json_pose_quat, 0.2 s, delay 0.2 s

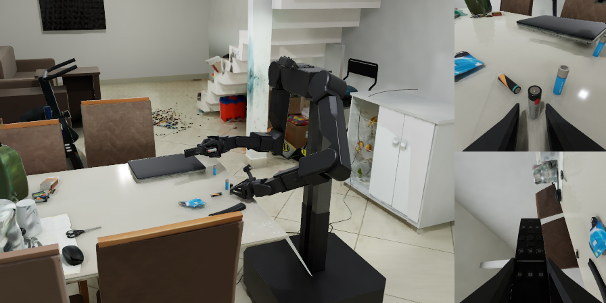R 482 -29 170, 84 53 9, -4 22 -97, 35. L 387 125 27, 69 -68 -27, -70 -71 -1, 30. Camera 994 1682 813, -33 -88 -34, -94 35 0
{"right": {"position": [0.482, -0.029, 0.170], "rotation": [0.679, -0.555, 0.386, -0.287], "gripper": 0.035}, "left": {"position": [0.387, 0.125, 0.027], "rotation": [0.228, 0.736, -0.304, 0.560], "gripper": 0.030}}

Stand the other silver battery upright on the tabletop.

{"right": {"gripper": 0.000}, "left": {"position": [0.372, 0.137, 0.043], "rotation": [0.235, 0.735, -0.303, 0.559]}}
